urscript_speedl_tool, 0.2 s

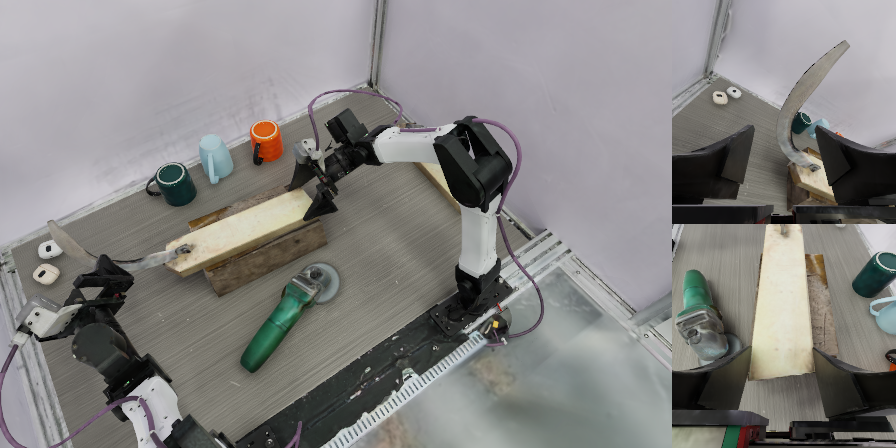R -83 831 605, -84 34 -43, -46 -2 89, 84. L -445 720 353, -65 -10 76, 66 -58 48, 83. Camera 969, 0 84 55, 100 0 0

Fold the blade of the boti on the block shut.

speedl(in_tool([0.000, 0.000, 0.000, 0.00, 0.00, 0.00]), a=5) # right
rq_move(76) # right
speedl(in_tool([-0.058, -0.007, -0.009, -0.05, -0.33, -0.03]), a=5) # left
rq_move(19) # left
